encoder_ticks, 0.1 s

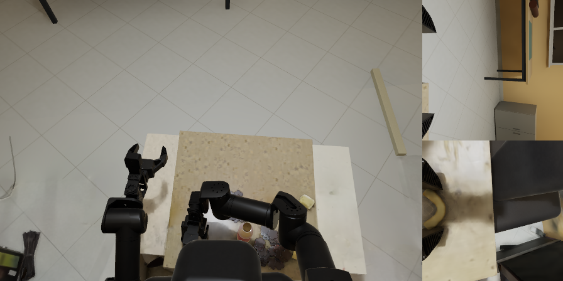R joints -53 -8 89 -70 18 -19 79, 247 82 18, -42 7 -90, 17 98 0, 50. L joints -2 9 1 -119 8 41 -6, 585 231 241, 96 -15 -25, -15 -99 1, 94. Camera 35 -4 1244, 49 1 -87, -3 -100 -2
1447,1962,3058,1257,2251,1835,2946,50,2024,2152,2065,699,2140,2513,1978,94

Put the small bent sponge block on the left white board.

1441,1947,3048,1216,2242,1857,2966,42,2024,2152,2065,699,2140,2513,1978,94
